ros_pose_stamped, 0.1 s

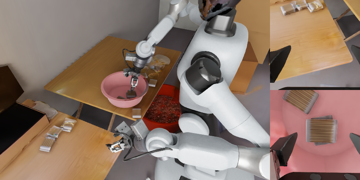R 433 -118 82, 23 11 -97, 43 -90 0, 88. L 293 341 182, 79 -20 -58, -24 -97 0, 98. Camera -51 834 970, 33 -69 -65, -90 -43 0
right_pose: {position: {x: 0.4334, y: -0.1182, z: 0.0822}, orientation: {x: -0.967, y: -0.220, z: -0.127, w: 0.029}}
right_gripper: {position: 0.0878}
left_pose: {position: {x: 0.2931, y: 0.3413, z: 0.1816}, orientation: {x: 0.883, y: -0.108, z: 0.453, w: 0.056}}
left_gripper: {position: 0.0984}

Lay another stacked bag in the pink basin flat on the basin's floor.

right_pose: {position: {x: 0.4316, y: -0.1191, z: 0.0641}, orientation: {x: -0.968, y: -0.216, z: -0.127, w: 0.029}}
right_gripper: {position: 0.0879}
